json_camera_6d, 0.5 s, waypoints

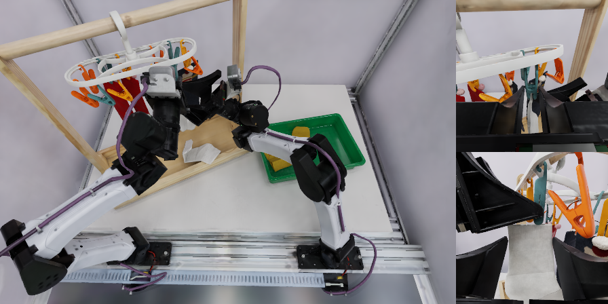R -122 -146 633, -79 -30 -53, 0 -87 50, 72. L -131 -174 591, 1 -96 27, 100 2 0, 19. Camera 864, -1 -52 -86
{"right": {"position": [-0.122, -0.146, 0.633], "rotation": [0.609, -0.394, -0.688, 0.000, -0.868, 0.497], "gripper": 0.072}, "left": {"position": [-0.131, -0.174, 0.591], "rotation": [0.005, -0.273, -0.962, 1.000, 0.015, 0.001], "gripper": 0.019}}

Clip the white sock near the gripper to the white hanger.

{"right": {"position": [-0.123, -0.145, 0.638], "rotation": [0.600, -0.408, -0.688, 0.003, -0.859, 0.512], "gripper": 0.067}, "left": {"position": [-0.130, -0.174, 0.586], "rotation": [0.005, -0.271, -0.963, 1.000, 0.013, 0.002], "gripper": 0.012}}
